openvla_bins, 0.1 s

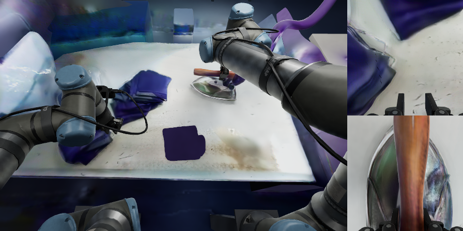R 238 -199 836, 1 49 87, 15 -86 48, 31. L -251 62 677, 0 49 87, 100 1 -1, 29. Camera 746, -1 -49 -87

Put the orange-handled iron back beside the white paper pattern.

128 128 129 128 128 128 0 128 128 128 128 128 128 87
